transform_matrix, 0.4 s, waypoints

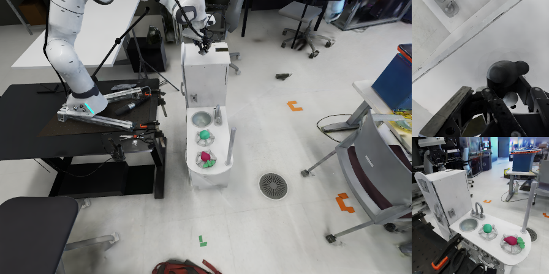R 639 350 433, 11 10 -99, -82 57 -3, 34. Camera 621 -861 1137, 1 60 -80, 100 -3 -1
matrix: -0.564 -0.819 0.108 0.639 -0.813 0.573 0.104 0.350 -0.147 -0.029 -0.989 0.433; gripper: 0.034

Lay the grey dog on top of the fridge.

matrix: -0.560 -0.822 0.099 0.643 -0.816 0.568 0.106 0.382 -0.143 -0.022 -0.989 0.421; gripper: 0.000
